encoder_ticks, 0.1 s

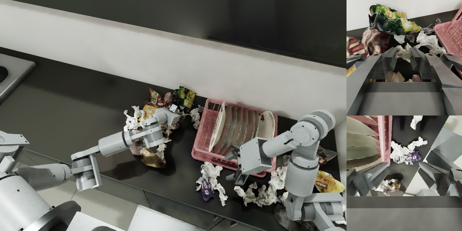R joints 146 -92 -90 -99 38 139 126, 347 -115 210, -1 32 -95, -96 -27 -8, 62. L joints 56 96 -57 -79 12 73 -44, 623 176 58, 68 -11 -72, -21 -98 -4, 28. Camera 15 -10 981, 53 18 -83, 33 -94 0
3704,996,1026,919,2481,3629,3480,62,2684,3138,1403,1147,2182,2877,1543,28

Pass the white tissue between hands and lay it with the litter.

3708,1007,1012,920,2506,3620,3502,63,2684,3138,1403,1148,2182,2877,1543,0
